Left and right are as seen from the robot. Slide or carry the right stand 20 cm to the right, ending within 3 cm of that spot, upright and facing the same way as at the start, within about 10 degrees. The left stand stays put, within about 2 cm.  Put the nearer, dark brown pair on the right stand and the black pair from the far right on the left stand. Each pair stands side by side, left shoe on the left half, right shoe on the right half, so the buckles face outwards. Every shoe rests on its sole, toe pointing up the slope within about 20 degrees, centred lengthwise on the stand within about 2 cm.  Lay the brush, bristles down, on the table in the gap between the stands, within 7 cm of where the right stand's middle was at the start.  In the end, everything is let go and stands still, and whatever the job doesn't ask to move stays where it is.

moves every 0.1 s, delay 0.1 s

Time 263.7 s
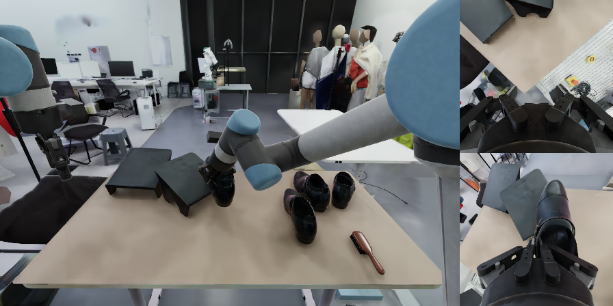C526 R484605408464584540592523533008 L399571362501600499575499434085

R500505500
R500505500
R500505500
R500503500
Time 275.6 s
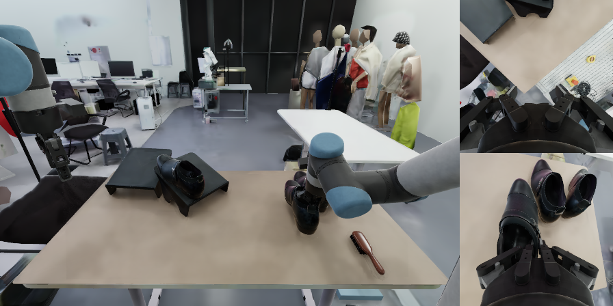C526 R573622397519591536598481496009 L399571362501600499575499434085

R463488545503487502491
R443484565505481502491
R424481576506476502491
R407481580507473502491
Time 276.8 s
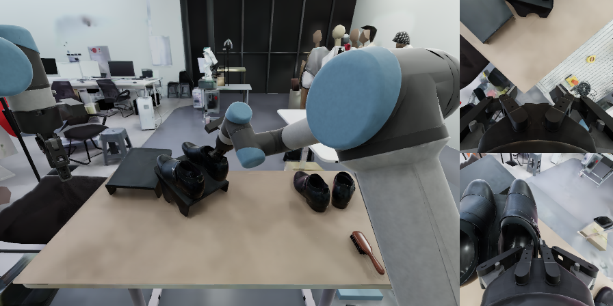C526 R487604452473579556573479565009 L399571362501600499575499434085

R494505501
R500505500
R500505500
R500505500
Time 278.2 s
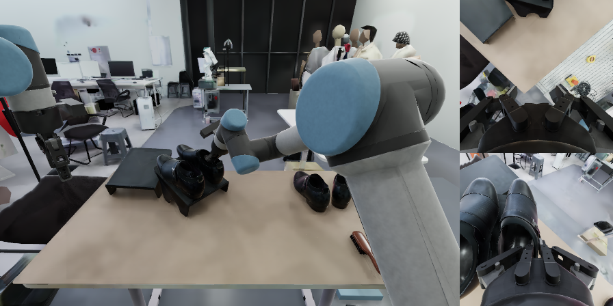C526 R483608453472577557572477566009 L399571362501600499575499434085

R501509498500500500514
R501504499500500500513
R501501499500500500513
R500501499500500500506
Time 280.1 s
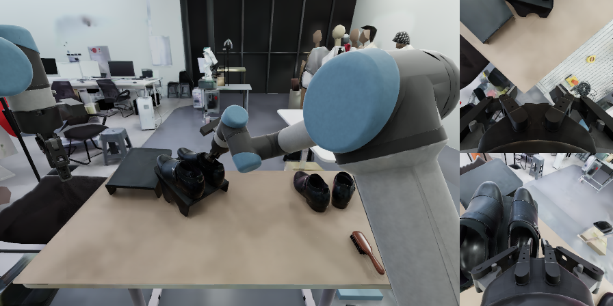C526 R484605449472577557572477566022 L399571362501600499575499434085

R501481494
R501481494
R501481493
R501487495
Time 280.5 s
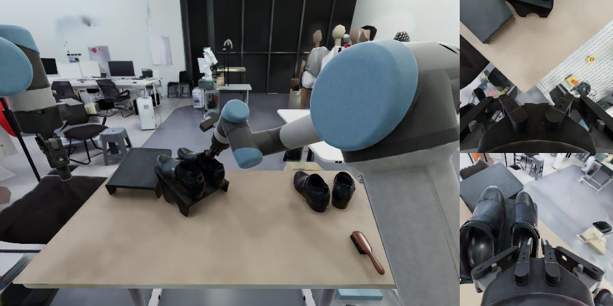C526 R484600447472577557572477566022 L399571362501600499575499434085

R500492498
R500497500
R500497500
R500496500
R500496500
R500497500
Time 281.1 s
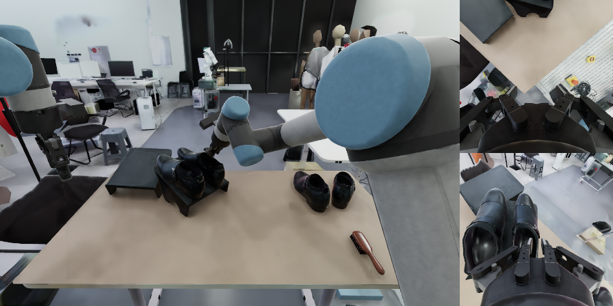C526 R484598446472577557572477566022 L399571362501600499575499434085

hold
hold
R507498498499500502500
R525496491498499506500
R548493481496498511500
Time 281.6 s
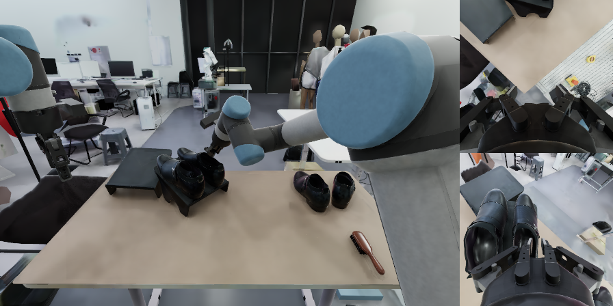C526 R486597446471577556572479566022 L399571362501600499575499434085

R563490469496497514500
R564488461496496516500
R553489460498497514500
R535492471499498510500
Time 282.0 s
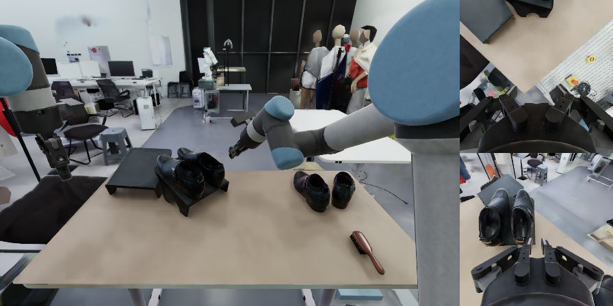C526 R507593435456574551572495569022 L399571362501600499575499434085

R516497486500499505500
R504500496
hold
R501502500
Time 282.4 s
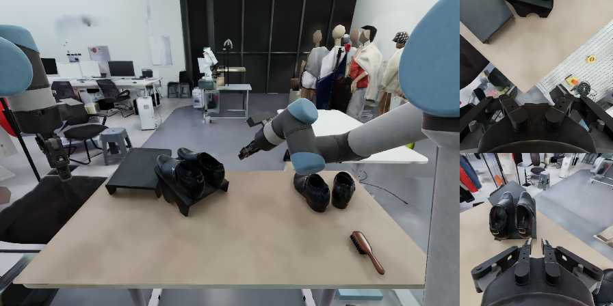C526 R513591430450571550571500570022 L399571362501600499575499434085

R501502500
R501502500
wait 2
R497512505
R489539516
R480573526
R475597528
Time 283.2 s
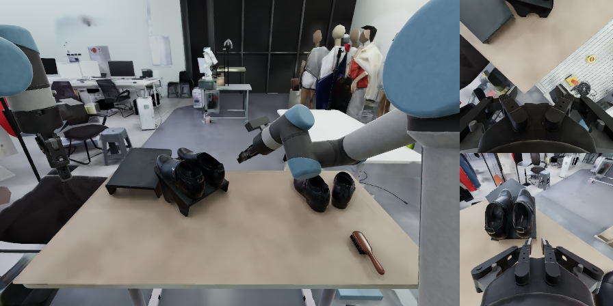C526 R511600433450570550571500571022 L399571362501600499575499434085

R477598521
R483573512
R492535505
R497509502
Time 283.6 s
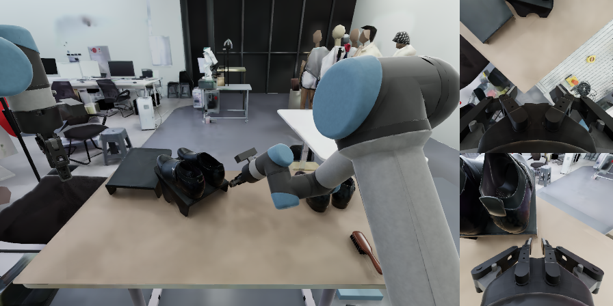C526 R504630439450571550571500571022 L399571362501600499575499434085

hold
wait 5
R498504502
R496508505
R494512507
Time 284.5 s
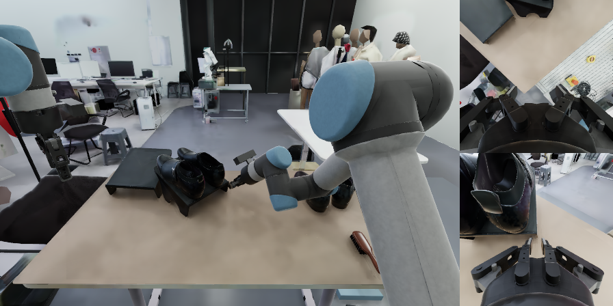C526 R503632440450571550571500571022 L399571362501600499575499434085

R494513507
R494514507
R494514507
R494513506
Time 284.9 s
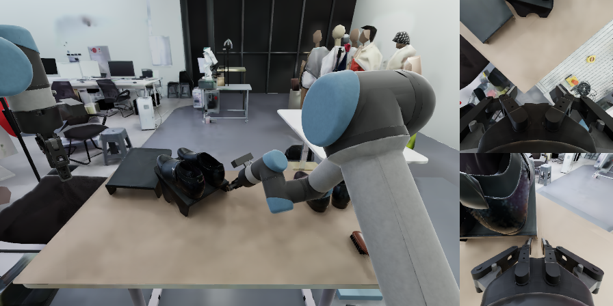C526 R501637443450571550571500571022 L399571362501600499575499434085

R493507506
R493502506
R495499505
R498499502
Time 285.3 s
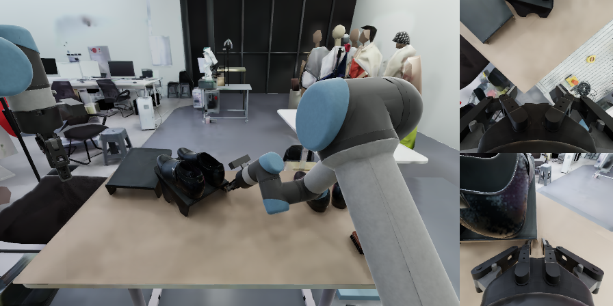C526 R498639445450571550571500571022 L399571362501600499575499434085

R500498500500500500478
R500498500500500500478
R500496500500500500479
R500495500500500500492
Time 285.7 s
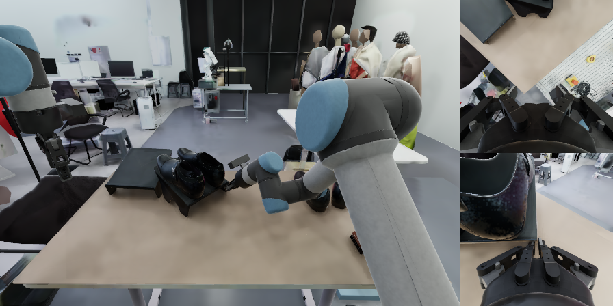C526 R498639445450571550571500571008 L399571362501600499575499434085

R500494500500500500493
R500494500500499500493
R502493500
R504492500
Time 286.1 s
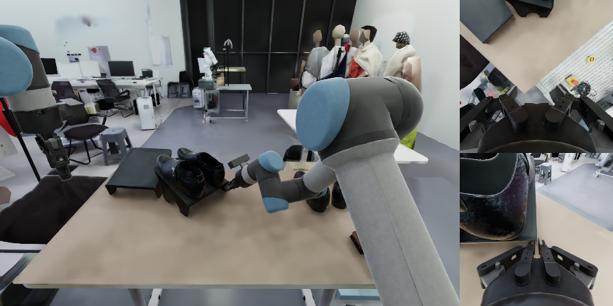C526 R498639445450571549571500571007 L399571362501600499575499434085

R509493500
R514493500
R517494501
R517494501
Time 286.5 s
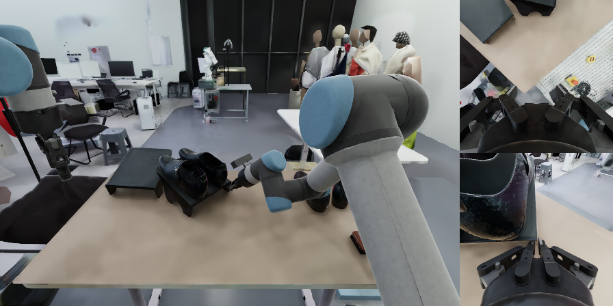C526 R502638445450572549570501571007 L399571362501600499575499434085

R517494501
R512494500
R512494500
R513494500
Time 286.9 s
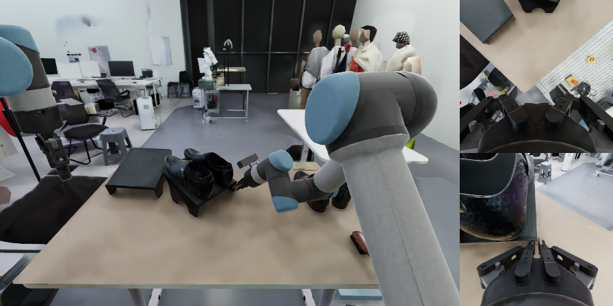C526 R507638445450572549570501571008 L399571362501600499575499434085

R517493500
R517493501
R517494501
R517494501
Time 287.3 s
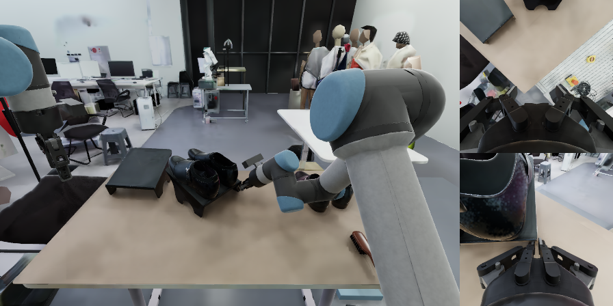C526 R512638445450572549570501571008 L399571362501600499575499434085

R518494500
R513494500
R513494500
R513494500
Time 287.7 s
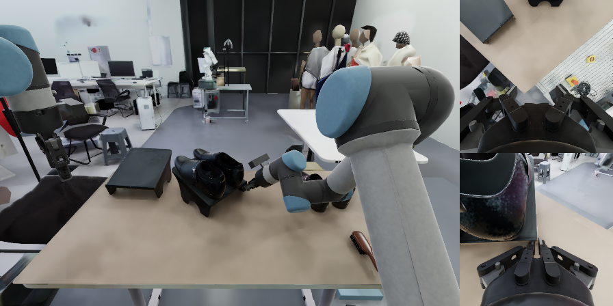C526 R517638445450572549570501571008 L399571362501600499575499434085

R517494500
R517494500
R518494501
R518494500
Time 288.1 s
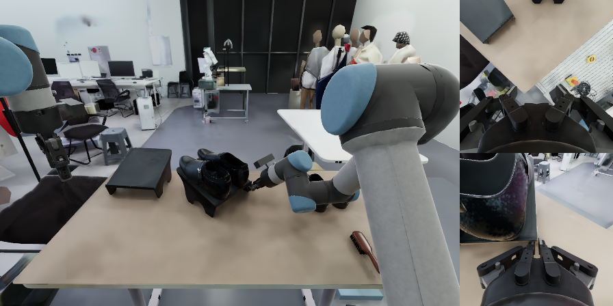C526 R523638445450572549570501571008 L399571362501600499575499434085

R517494500
R512494500
R512494501
R514495500
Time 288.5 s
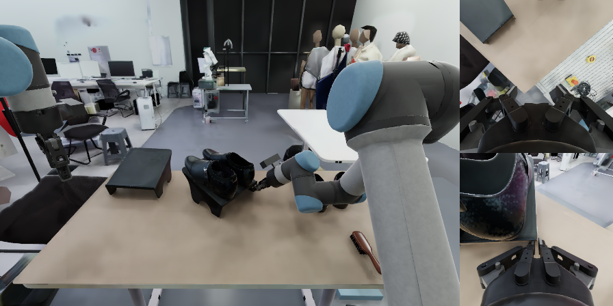C526 R528638445450571549570501571008 L399571362501600499575499434085

R518495500
R518495500
R517494500
R517494499
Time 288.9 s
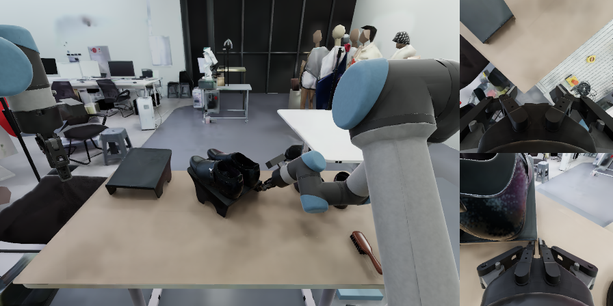C526 R534638445450571549570501571008 L399571362501600499575499434085

R517494499
R513495500
R512495500
R514495500
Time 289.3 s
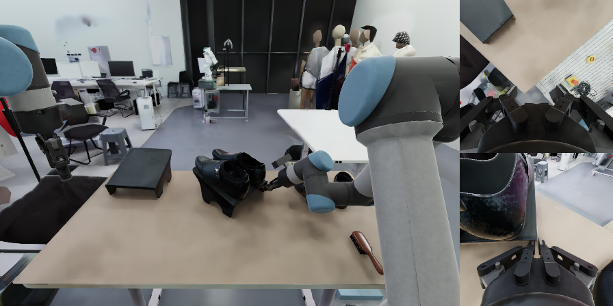C526 R539638444450571549570501571008 L399571362501600499575499434085

R517495500
R517495500
R516495500
R512495500
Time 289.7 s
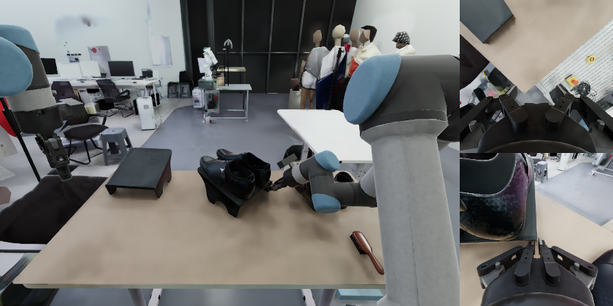C526 R545638444450571549570501571008 L399571362501600499575499434085

R509497500
R507498500
R505498500501501500518
R503497500501501500518
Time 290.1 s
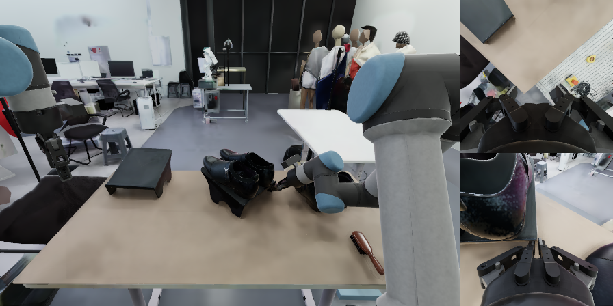C526 R548638445450571549570501571008 L399571362501600499575499434085

R501497499501500500518
R501498499501500500509
R500498499
R501498500
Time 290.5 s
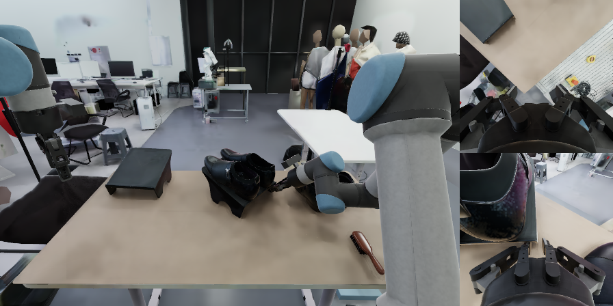C526 R548638445450571550571500571025 L399571362501600499575499434085

hold
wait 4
R503495497
R506492493
R508489491
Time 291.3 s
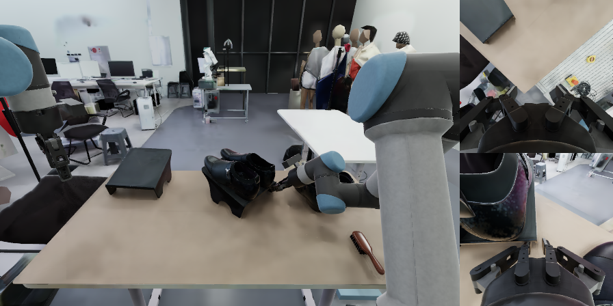C526 R549637444450571550571500570025 L399571362501600499575499434085

R509489491
R509489491
R509489491
R506492493
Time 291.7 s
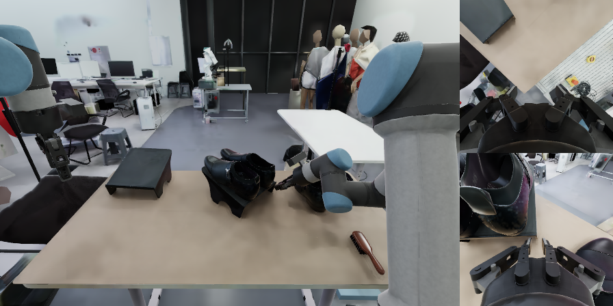C526 R552633441450571551571500570025 L399571362501600499575499434085

R503496497
hold
hold
hold
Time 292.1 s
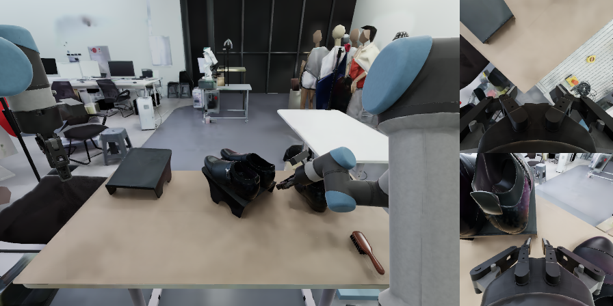C526 R553631439450571551571500570025 L399571362501600499575499434085

R509493501499503500500
R532473503497512499500
R559450501496522498500
R575436496496529498500
R571439489497528498500
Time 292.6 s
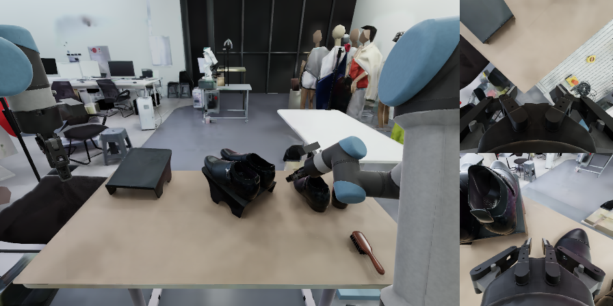C526 R563623440458573554579501561025 L399571362501600499575499434085

R551457489498521499500
R524480493499510499500
R507496498499503500500
hold
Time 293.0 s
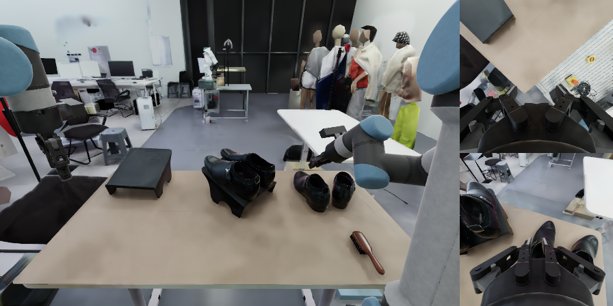C526 R583606437475575562593500537025 L399571362501600499575499434085

hold
hold
hold
R510500502500504500500
R535502505497514499500
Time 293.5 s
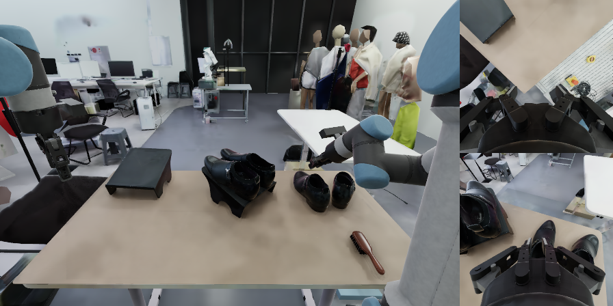C526 R583606437476575561593501537025 L399571362501600499575499434085

R570504506494527498500
R601505503492539497500
R620502495492546496500
R624499486493548496500
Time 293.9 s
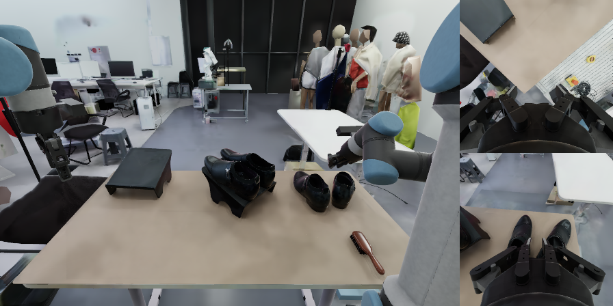C526 R604607439494579561600500509025 L399571362501600499575499434085

R615496479495545496500
R592494477498537496500
R560496483499524497500
R527499492499511499500
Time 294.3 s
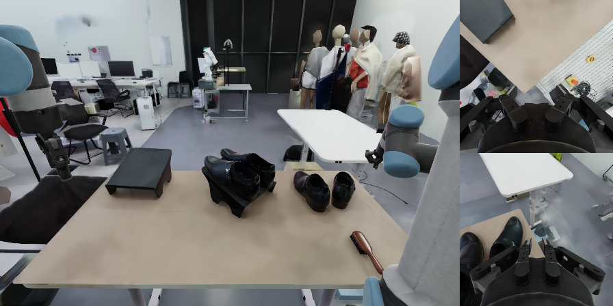C526 R645605433531582548589493454025 L399571362501600499575499434085

R507501498499503500500
R500502500
R500502500
hold
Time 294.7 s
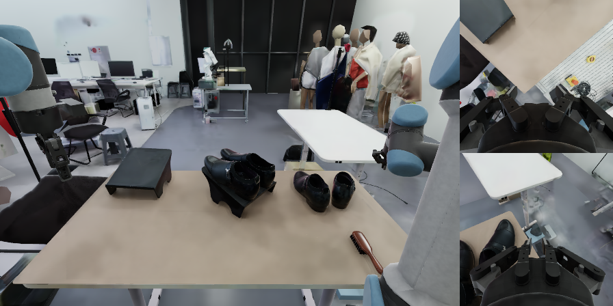C526 R652604431536582544584492446025 L399571362501600499575499434085

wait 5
L502499503
L508495513501498501500
L517489527502496502500
L528484542503494504500
L540481555504492504500
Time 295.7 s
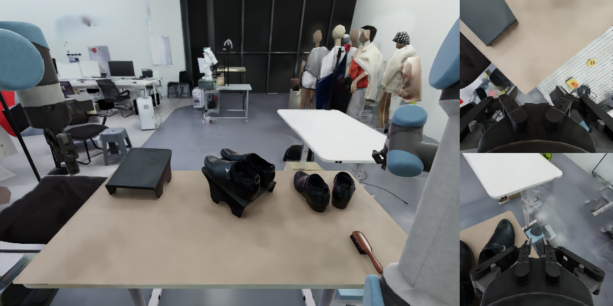C526 R652605431536582544584492446025 L402569366499600500576500436085

L553481567506491505500
L566482576507489505500
L580487581508488505500
L595493583510486504500
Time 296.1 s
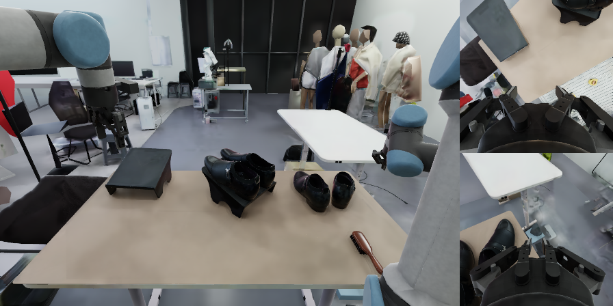C526 R652605431536582544584492446025 L419562389493600506583509445085

L610501582512486503500
L622509577513485502500
L632520569513485501500
L640530559514485499500
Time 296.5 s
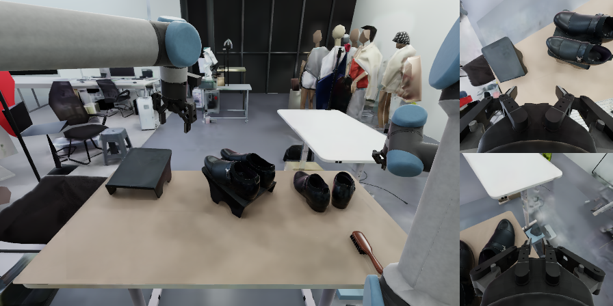C526 R652605431536582544584492446025 L462563422486597519591520465085

L591523534509491499500
L593528525510491498500
L604537519511490497500
L642554519515486495500
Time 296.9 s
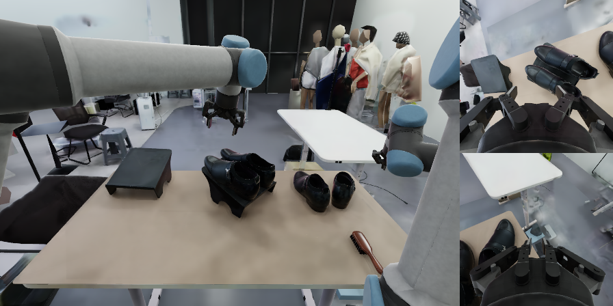C526 R652605431536582544584492446025 L500572437484594530596523481085

L633558506514487494500
L623560495513489493500
L610560486512490492500
L595558481511491492500
